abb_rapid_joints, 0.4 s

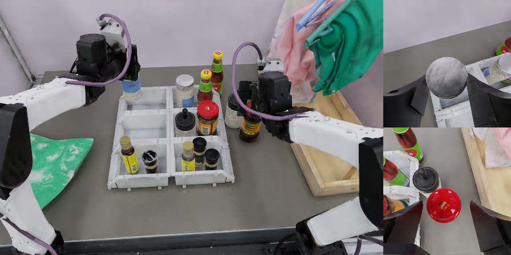R joints 17 77 44 6 21 9, 395 -243 157, 89 -9 -45, -10 -100 2, 85. L joints -18 101 74 11 0 0, 519 138 226, 92 -29 -27, -30 -95 0, 60. Camera -197 -7 765, 64 -4 -76, -6 -100 0
T_ROB_R: MoveAbsJ [17.1,77.3,44.2,5.9,21.3,8.6], vmax, fine, tool0;
T_ROB_R: g_MoveTo 84.6;
T_ROB_L: MoveAbsJ [-18.1,101.0,74.0,11.4,-0.2,0.2], vmax, fine, tool0;
T_ROB_L: g_MoveTo 59.5;

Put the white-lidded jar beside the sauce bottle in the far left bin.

T_ROB_R: MoveAbsJ [17.2,80.3,40.9,13.3,21.4,8.6], vmax, fine, tool0;
T_ROB_R: g_MoveTo 86.4;
T_ROB_L: MoveAbsJ [-18.0,105.7,66.3,24.8,-0.1,0.1], vmax, fine, tool0;
T_ROB_L: g_MoveTo 18.8;
